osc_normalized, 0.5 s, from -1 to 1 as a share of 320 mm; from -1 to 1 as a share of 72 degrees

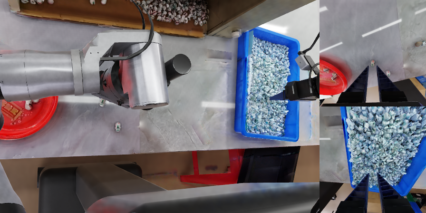R 263 -478 96, 0 10 -99, 4 -99 -10, 25. L 248 58 41, 0 0 -100, -33 -94 0, 25. Camera 155 200 715, 10 -40 -91, -1 -92 40

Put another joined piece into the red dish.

[0.015, 0.228, 0.021, 0.113, 0.006, 0.004, 0.50, -0.004, -0.002, -0.070, -0.002, 0.002, 0.000, 0.50]
